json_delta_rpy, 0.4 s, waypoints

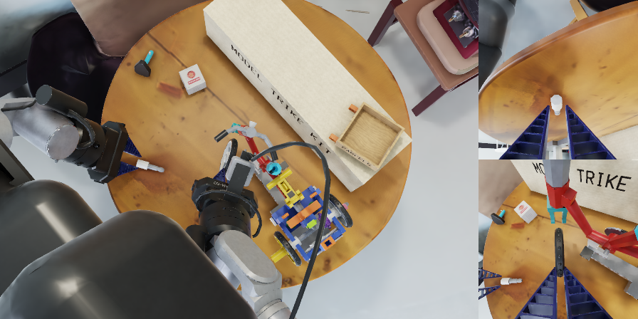R 260 106 123, 47 51 -72, 51 -82 -25, 12. L 141 265 30, 25 -30 -92, 84 53 6, 24. Camera 166 -33 1312, 11 12 -99, 74 -67 0

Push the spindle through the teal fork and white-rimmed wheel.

{"right": {"position": {"x": 0.1, "y": 0.1, "z": 0.1}, "grip": 0.00}, "left": {"position": {"x": 0.5, "y": -3.1, "z": -9.2}, "rotation": {"roll": 0.1, "pitch": -0.1, "yaw": 0.0}}}
